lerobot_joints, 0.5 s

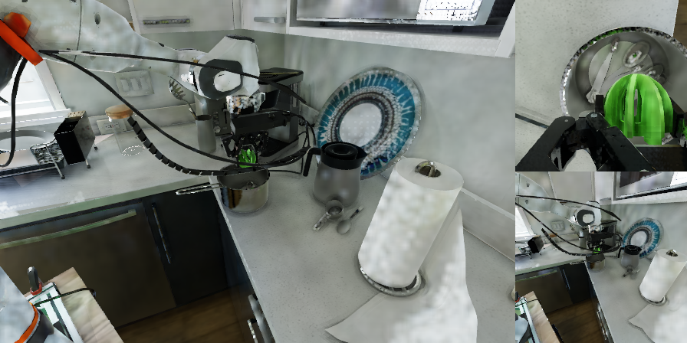R joints 10 13 -17 -101 7 116 -74, 627 -61 161, 3 3 -100, -89 45 -1, 56. Camera 145 -545 549, 63 57 -53, 66 -75 -2
{"j1.pos": 9.5, "j2.pos": 12.9, "j3.pos": -17.2, "j4.pos": -101.1, "j5.pos": 6.5, "j6.pos": 115.6, "j7.pos": -73.5, "grip.pos": 64}

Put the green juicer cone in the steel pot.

{"j1.pos": 10.9, "j2.pos": 15.2, "j3.pos": -16.6, "j4.pos": -97.3, "j5.pos": 4.9, "j6.pos": 112.7, "j7.pos": -69.5, "grip.pos": 17}
